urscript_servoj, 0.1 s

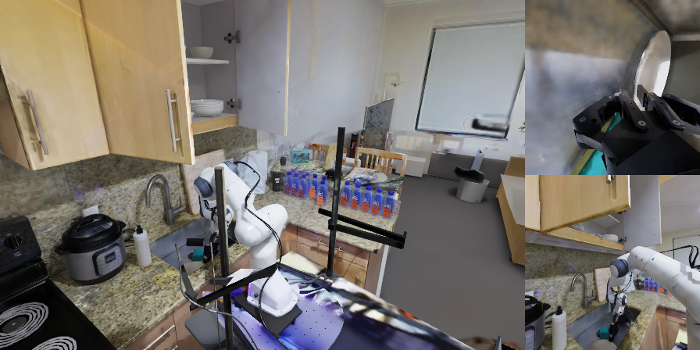R joints 3 57 -23 -104 63 107 -79, 479 -26 -129, -20 69 -70, -20 67 72, 23. Camera -667 680 883, 66 -67 -34, -71 -70 0
servoj([0.0553, 0.9917, -0.4042, -1.8126, 1.0920, 1.8610, -1.3740])
rq_move(188)

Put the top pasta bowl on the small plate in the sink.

servoj([0.0541, 0.8898, -0.4827, -1.8389, 1.0450, 1.7811, -1.3008])
rq_move(190)
